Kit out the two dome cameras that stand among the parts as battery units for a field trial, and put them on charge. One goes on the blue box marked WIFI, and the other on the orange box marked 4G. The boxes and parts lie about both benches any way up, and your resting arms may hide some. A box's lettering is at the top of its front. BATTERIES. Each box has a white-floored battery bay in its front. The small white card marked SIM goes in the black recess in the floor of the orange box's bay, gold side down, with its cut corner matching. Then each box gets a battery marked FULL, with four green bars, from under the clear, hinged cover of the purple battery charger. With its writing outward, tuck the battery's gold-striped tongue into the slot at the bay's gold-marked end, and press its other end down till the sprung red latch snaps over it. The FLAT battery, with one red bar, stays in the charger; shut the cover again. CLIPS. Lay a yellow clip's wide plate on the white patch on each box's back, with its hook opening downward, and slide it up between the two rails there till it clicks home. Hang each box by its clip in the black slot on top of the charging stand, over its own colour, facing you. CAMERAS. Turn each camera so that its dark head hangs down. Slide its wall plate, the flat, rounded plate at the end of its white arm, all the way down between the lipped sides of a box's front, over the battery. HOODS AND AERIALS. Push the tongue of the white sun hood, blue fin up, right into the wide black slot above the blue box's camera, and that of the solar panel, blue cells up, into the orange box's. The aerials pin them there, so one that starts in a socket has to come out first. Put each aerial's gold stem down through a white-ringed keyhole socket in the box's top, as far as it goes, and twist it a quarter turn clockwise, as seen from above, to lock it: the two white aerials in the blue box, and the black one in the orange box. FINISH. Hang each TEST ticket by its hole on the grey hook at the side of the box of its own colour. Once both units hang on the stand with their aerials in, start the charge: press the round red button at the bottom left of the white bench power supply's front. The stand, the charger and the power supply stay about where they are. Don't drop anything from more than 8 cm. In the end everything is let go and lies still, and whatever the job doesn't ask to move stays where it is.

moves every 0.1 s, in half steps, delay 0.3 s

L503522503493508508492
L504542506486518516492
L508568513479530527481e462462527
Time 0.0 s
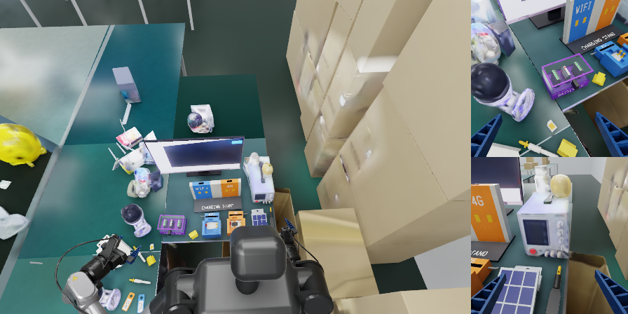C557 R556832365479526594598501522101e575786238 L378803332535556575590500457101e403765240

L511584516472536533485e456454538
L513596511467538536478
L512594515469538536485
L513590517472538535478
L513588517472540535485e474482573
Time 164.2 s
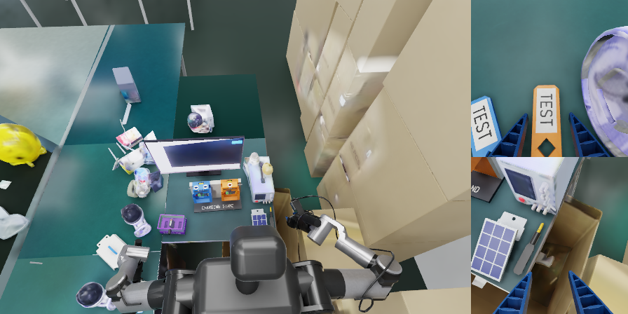C557 R574824369473582551589500546041e630744285 L365864274478571433405500532043e396768276

L500500500500500500494
L500500500500500500494
L500500500500500500494
L500500500500500500494
L500500500500500500494
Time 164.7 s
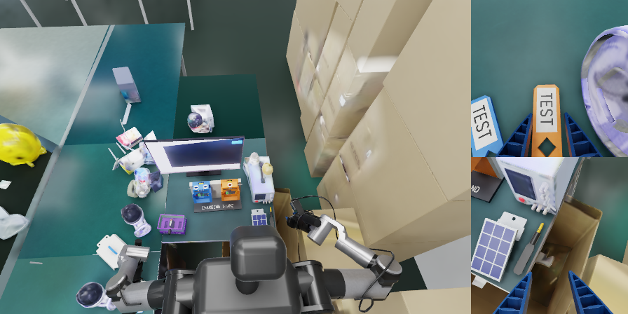C557 R574824369473582551589500546041e630744285 L365864274478571433405500532033e396768276

L500500500500500500495
L500500500500500500495
L500500500500500500507
hold
hold
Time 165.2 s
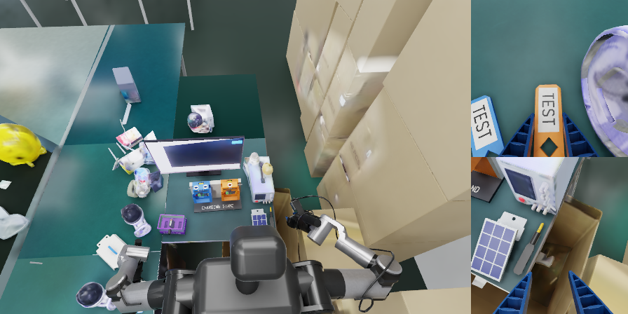C557 R574824369473582551589500546041e630744285 L365864274478571433405500532030e396768276

hold
R473488499506496506500 L500470500
R448474500514492515500 L500440500
R410458498520484523500 L508428532509516499500
R392450496523478526500 L524432563518534496500
R382444493523472526500 L540452591527550494500
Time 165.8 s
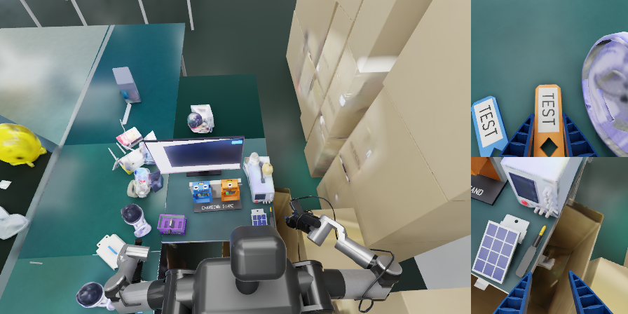C557 R571822369470579554588501548041e630745284 L366861274478571433405500532030e395765274

R384446489522470524500 L546468604532558494500
R380448486520468523500 L554476604530564493500
R378450481518464523500 L553474600529564495500
R377456476517456518500e491486573 L558476593527564494500
R380460473518450514500 L560476587527564496500
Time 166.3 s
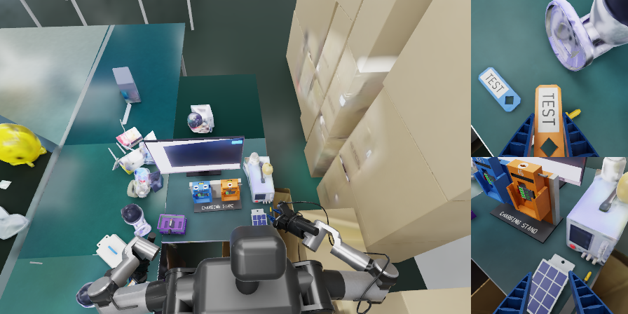C557 R544810368443559557574507567041e629749285 L374848295460583462424494565030e388751269

R397476474517442506500 L562476581525566500500
R420488486514454502505 L563478578523566501500
R449498494513456498505e433372644 L537488540511538499500
R469514505515442488500e402362651 L538488538513538500500
R482530509517424480500e384382643 L553482557520556502500
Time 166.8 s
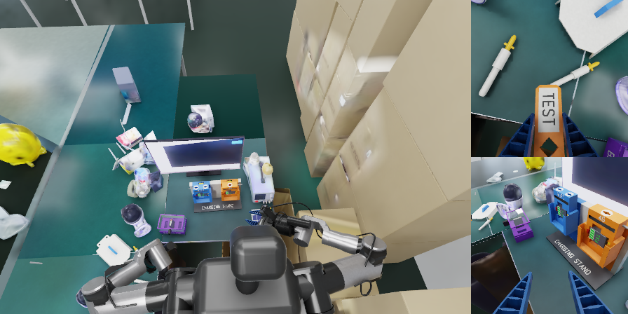C557 R515801360417542536542506590042e625743304 L389842320454588511473474593030e387744268

R504536514514428475500e396412611 L570480561520566502500
R524542516512440470500e418440576 L568480556519564506500
R524526516508466477500e457474534 L568478554521564507500
R507506511504490493500 L572480551521564507500
R496498501 L571480547520566509500
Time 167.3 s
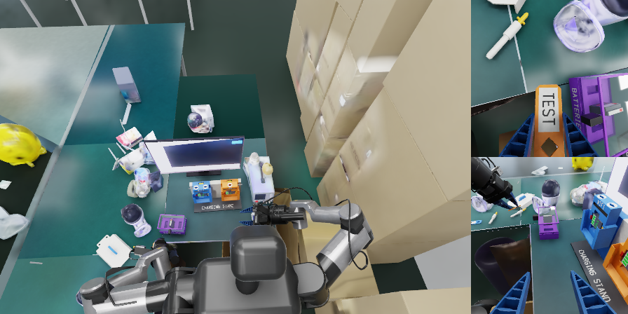C557 R509805361411544505505499600046e611727328 L403836336466582546519458589030e386740266

L570480544520564511500
L570482538521564513500e502508488
Re511514491 L574480537523564514500e504516489
Re514518490 L573480535523562512500
L575478535523562512500
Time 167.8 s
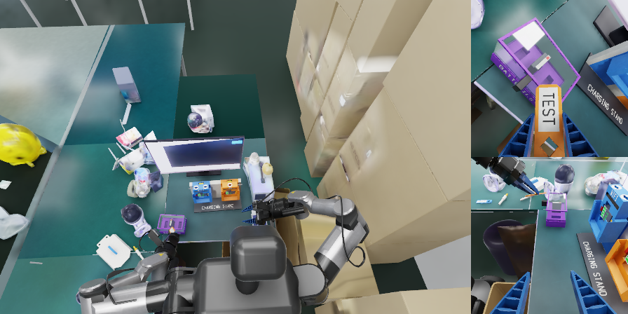C557 R511807362413550498496496600046e606725331 L423830350498568573568447551030e386739265

L577478534523562514500
L580476533525564514500
L583474529525564514500
Re515520488 L582474527525562514500
Re515520486 L585474522527562515500
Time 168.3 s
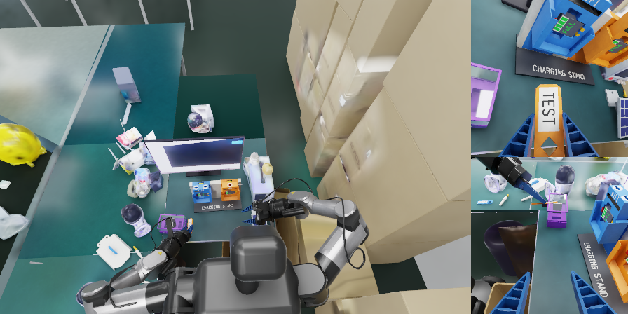C557 R510807362413550498496496600046e608727330 L444825358536554576587452492030e387744265

L586474520527562513500
L589472517525562513500
L592470515525562513500e519536578
L596472509525564513500
L598474503525564514500
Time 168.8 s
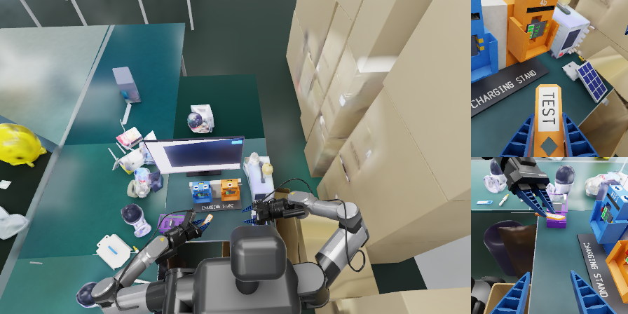C557 R510807362413549498496496600046e609729329 L466819362569546555571471435030e391757272

Re509514490 L601474500525564514500
Re509514490 L604474496523566512500
L577480498516548509500
L551486500511530506500
L521496499505514504500
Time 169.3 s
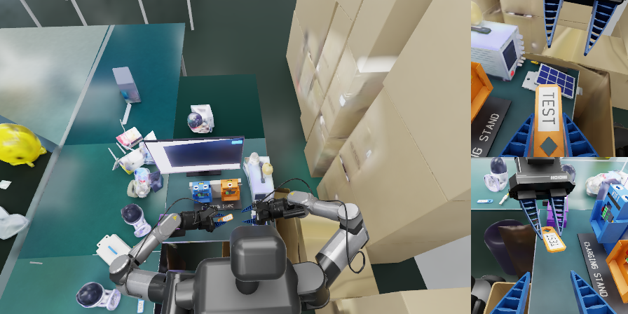C557 R510807362413550498495496600046e610730329 L491813362586547519523496403030e398764293

L507498498
hold
hold
hold
hold
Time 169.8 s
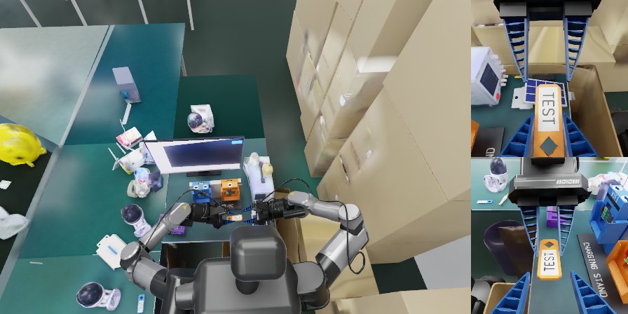C557 R510807362413550498496496600046e610731328 L500811362587550506505504400030e404765305

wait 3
R498506499499502497500
R495512496
R485514493
R477514492
R480510496
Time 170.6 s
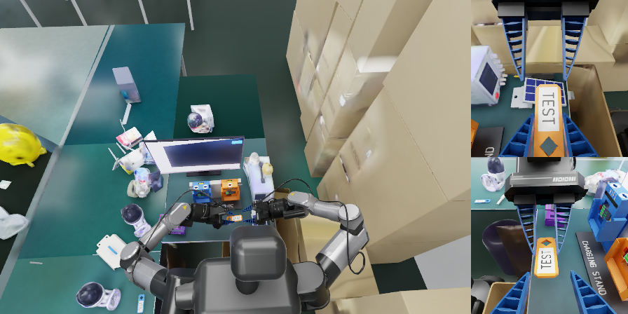C557 R511808363414551499497496600046e610731328 L500811362586550506505503400030e404765305

R484506497
R491504497
R491504497
R492502497498500499495
R494500498498500499495
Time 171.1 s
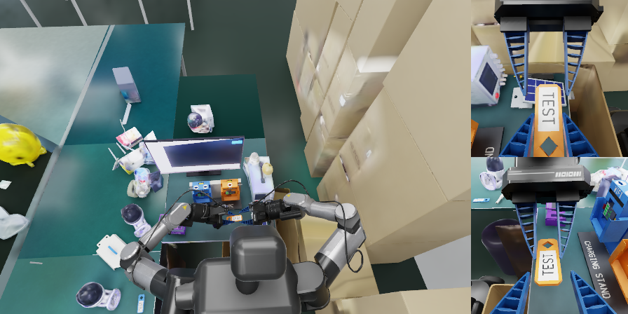C557 R507810362414551499497497600046e608733330 L500811362586550506505503400030e404765305

R497498497500498500494e503506497
R497500497500498500494e503508497
R497500497500500500494
R499500497500500500494
R499498497500498500494
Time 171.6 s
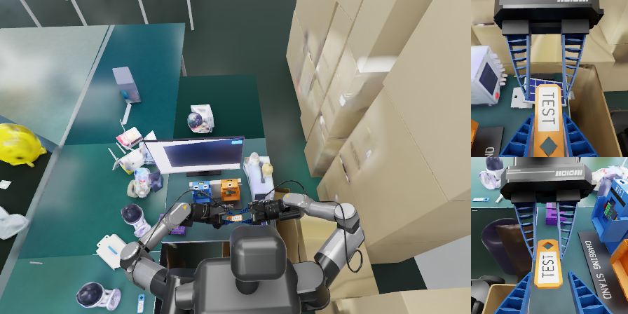C557 R506810362414551499497497600039e608733330 L500811362586550506505503400030e404765305

R500500500500500500494
R501500503500500500494
R500500500500500500494
R500500500500500500495
R500500500500500500495
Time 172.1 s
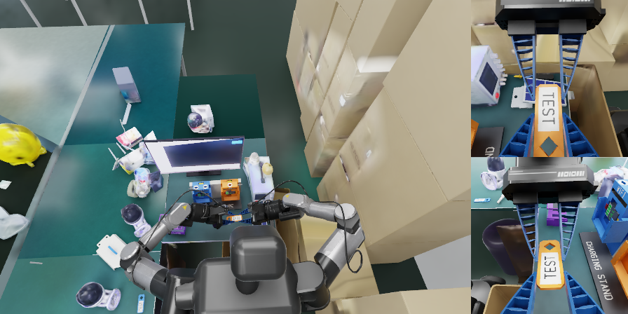C557 R506810362414551498496497600030e608734330 L500811362586550506505503400030e404765305

R500500500500500500507
hold
hold
hold
L500500500500500500517
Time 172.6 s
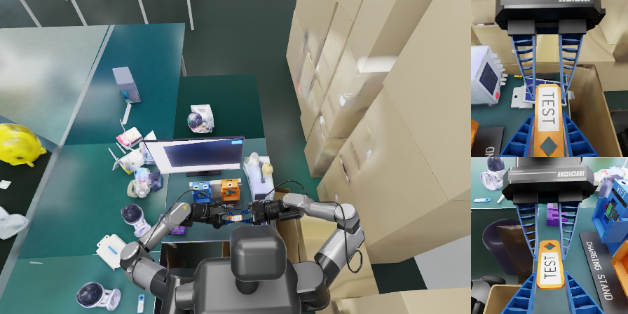C557 R506810362414551498496497600030e608734330 L500811362586550506505503400030e404765305

L500500500500500500517
L500500500500500500510
hold
hold
hold
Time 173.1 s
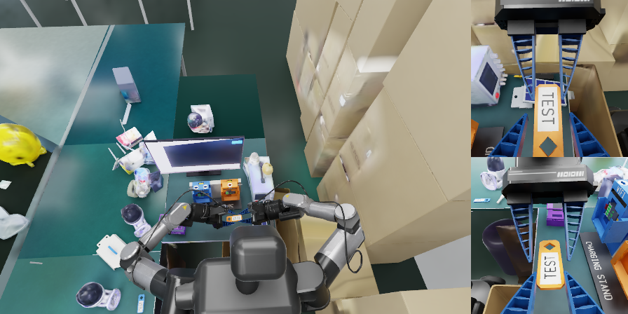C557 R506810362414551498496497600030e608734330 L500811362586550506505503400045e403765304

L481490500
L463480498
L453472501
L454472500
L472484501
L491494503
L500498500
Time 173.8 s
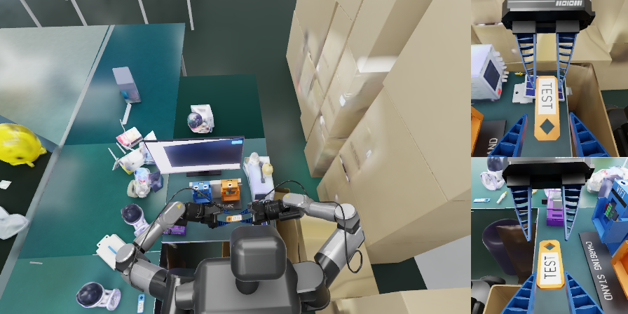C557 R506810362414551498496497600030e608734330 L493807361586550505504503400045e401762302

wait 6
R510478495492510510500 L480506483500492500500
R518454489483520520500 L459514463497482501500
R530434487473532531500 L433526434492472504500
R534422486468538540500 L420530417492466504500
R536430493465542541500 L413536406492464504500
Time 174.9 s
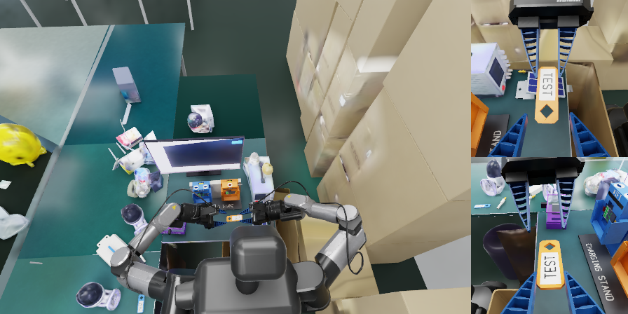C557 R507807361412547500501501600030e611735327 L488806359586550509509504400045e397759296

R534442499463542541500 L411536405492464504500
R529458507463542543500 L411536405490464505500
R525468513463542543500 L411536405490462505500
R521484520463542543500 L411536405490462505500e537466354
R515492526463542543500e500580435 L410534407491460503500e557480352
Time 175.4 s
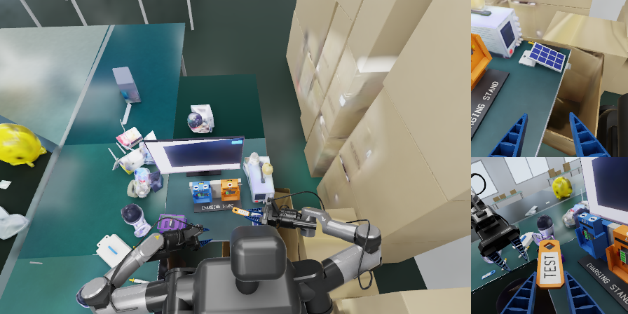C557 R515789360404517524528535589030e623740309 L468813340578553533538500408045e388745265

R512508535462542544500e486600434 L410532409492460504500
R511516544462542544500 L410532409491460503500
R505534554463542543500 L407532411492460504500
R503542562465542543500 L409530411492460504500
R498556571462542544500 L409530411492460504500
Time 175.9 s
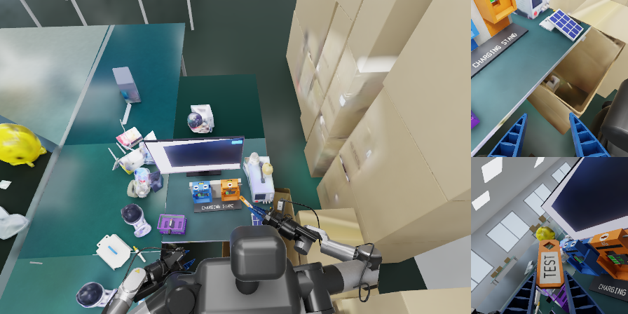C557 R519786368418495557536573559030e623758294 L446821317562558553566497425045e399736232

R495566578462542544500e376620447 L411530412492462504500
R489578585465542543500e356606465 L412532410493462502500
R489588591465544543500 L411530412495462503500e569516464
R488568570475530532500 L411530412494462504500e562520472
R489538547485518520500 L411530412494462504500
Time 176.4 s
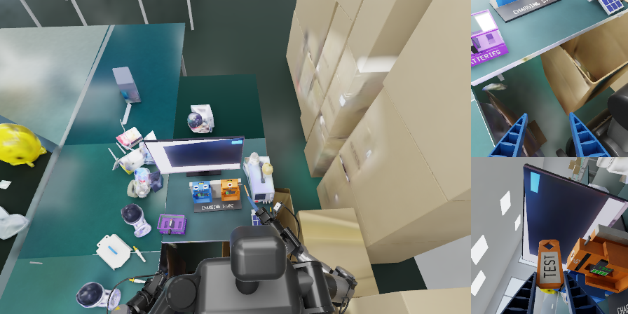C557 R518800386448492585517597520030e603786282 L423828295540563566588496452045e419734213

R496516524493508508500 L411530412494462504500
R497502508 L411530412494462504500
L412528414494462504500
L414528415494462504500
L438522440497472503500
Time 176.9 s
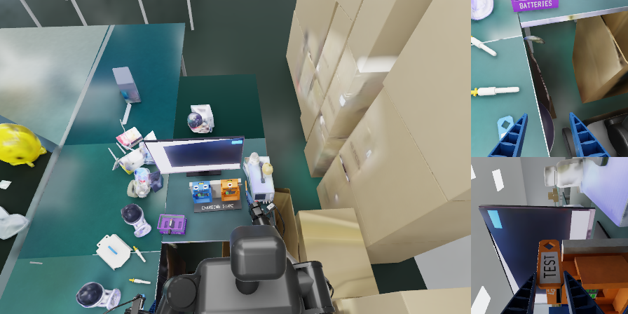C557 R517812398466498594500600502030e582796282 L400836272513568572599497484045e432739207

L460514462499482502500
L484506486500492500500
L495502496
hold
hold
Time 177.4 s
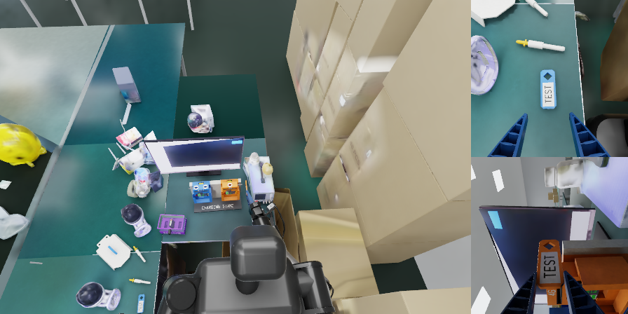C557 R517812398466498594499600502030e582796282 L384841256494571570600500508045e434744207

hold
R492500499
R484502497501498498500
R478502495
R477502494500496500500
R485500495
R488502498
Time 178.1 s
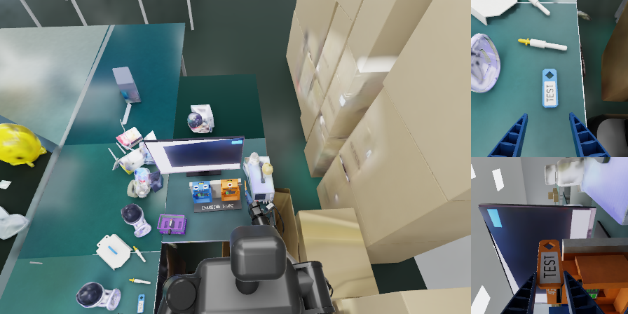C557 R515812398466498594500600502030e581796282 L383841256494571570600500509045e434744207

R486504498
R484502497
R491500497
R492502497
R490502499
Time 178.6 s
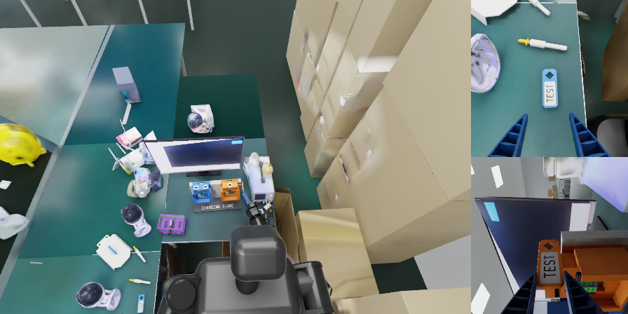C557 R512813398464499593500600502030e579797283 L383841256494571570600500509045e434744207

R486502498e500498513
R488502498e504498514
R492502497
hold
hold
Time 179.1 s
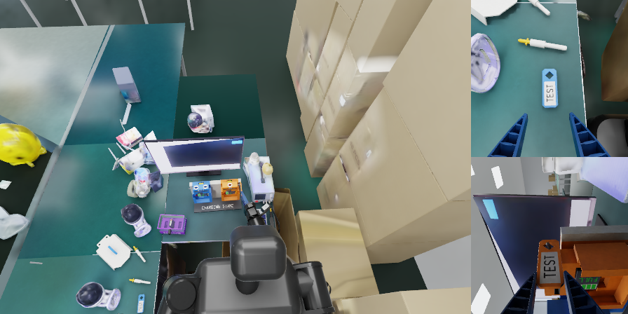C557 R509813397465498594500600502030e578797284 L383841256494571570600500509045e434744207

hold
R500500500500500500516
R500500500500500500516
R500500500500500500511
hold
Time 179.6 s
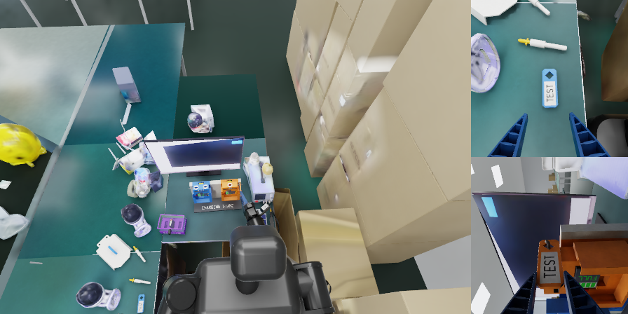C557 R509813397464498593500600502032e579797285 L383841256494571570600500509045e434744207

hold
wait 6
R506500483 L500522506
R513500466 L500542513
R521506444 L501570523
R527506431 L499586527
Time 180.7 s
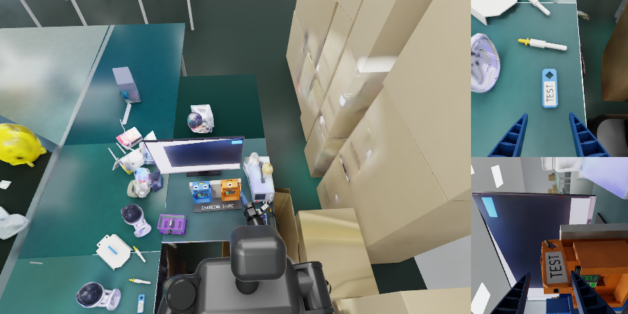C557 R509813397464498593500600502046e579797284 L383842256494571570600500509045e433746208

R521506444 L502570526
R514506463 L501544517
R506502481 L500520506
R503502492 L501508503
hold
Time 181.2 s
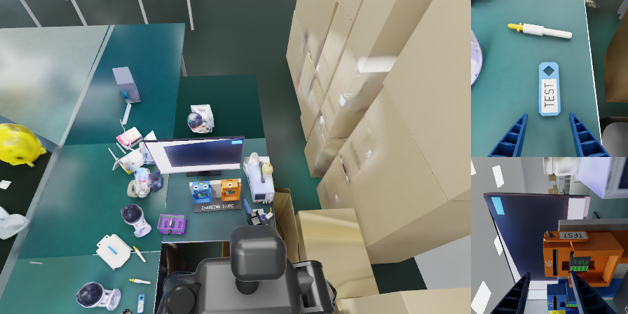C557 R514813385464498593500600502046e585795276 L383858261494571570600500509045e430757213

hold
hold
hold
hold
hold
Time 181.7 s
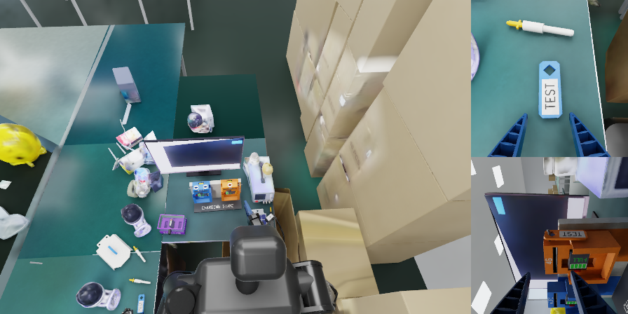C557 R514813383464498593500600502046e586795274 L383859262494571570600500509045e430759214

L501502503
L501504504
L501506509
L501506509
L500504506
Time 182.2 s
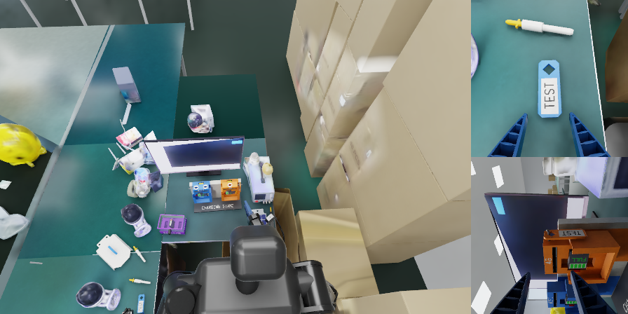C557 R514813383464498593500600502046e586795274 L383860262494571570600500509045e430759214

L500504506
L500504506
L500506506
L499506508
L500504506
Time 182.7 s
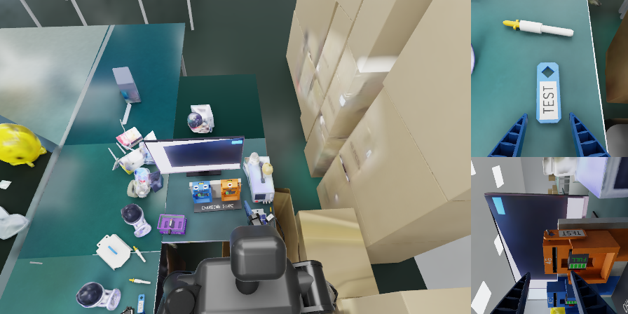C557 R514813383464498593500600502046e586795274 L383861263494571570600500509045e430760215

L501504504
L500504506
L499506508
L500504506
L499504504
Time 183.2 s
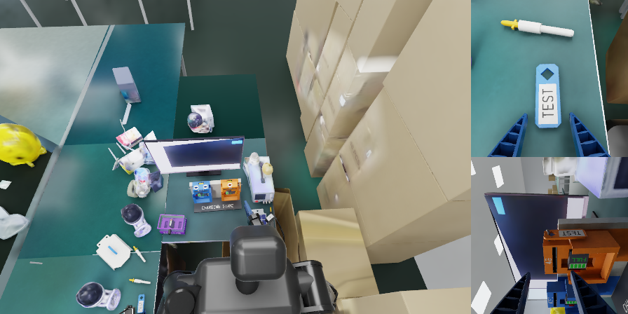C557 R514813383464498593500600502046e586795274 L383862265494571570600500509045e429761215

L499504502
L499506502
L500506500
L502506501
L502504501
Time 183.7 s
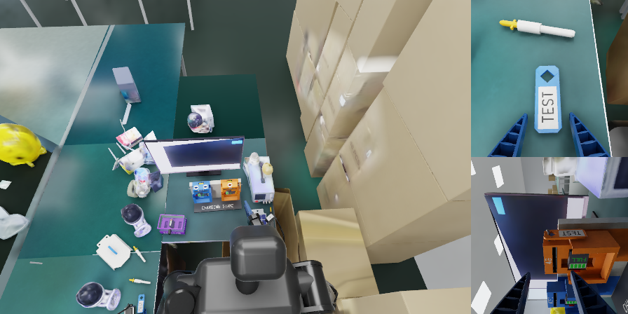C557 R514813383464498593500600502046e586795274 L383863266494571570600500509045e429762216

L501504503
L501506503
L500500500
hold
hold
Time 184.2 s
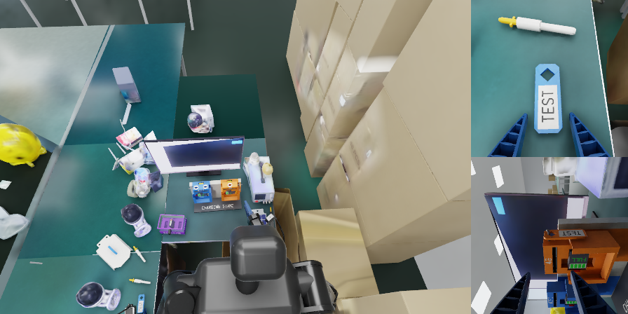C557 R514813383464498593500600502046e586795274 L383865266494571570600500509045e429763216

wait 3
L500500500500500500495
L500500500500500500495
L500500500500500500494
L500500500500500500494
L500500500500500500494
L500500500500500500494
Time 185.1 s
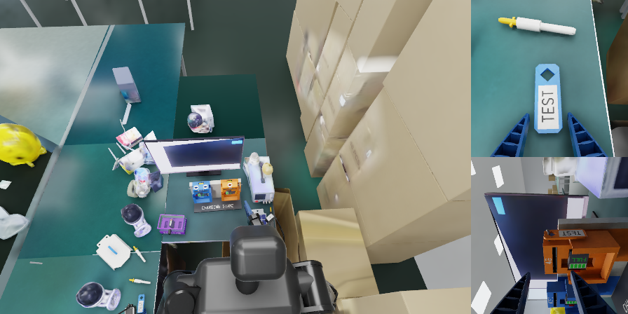C557 R514813383464498593500600502046e586795274 L383865266494571570600500509041e429763217

L500500500500500500494
L500500500500500500494
L500500500500500500494
L500500500500500500494
L500500500500500500495
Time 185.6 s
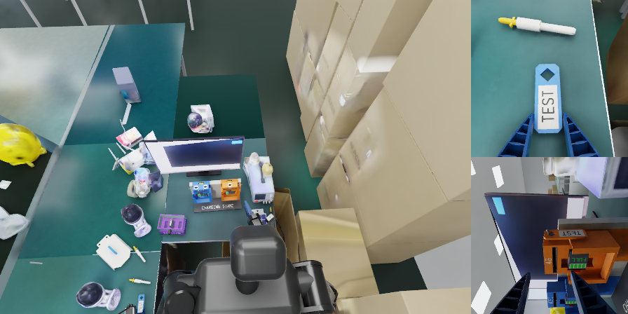C557 R514813383464498593500600502046e586795274 L383865266494571570600500509031e429763217

L500500500500500500495
L500500500500500500507
hold
hold
hold
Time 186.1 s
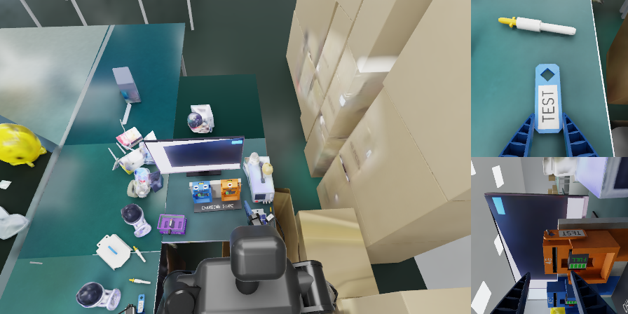C557 R514813383464498593500600502046e586795274 L383865266494571570600500509029e429763216

L500470500
L500442500
L499428527500500494500
L500428557501500485500
L509444595504504476500
L514462612504502470500
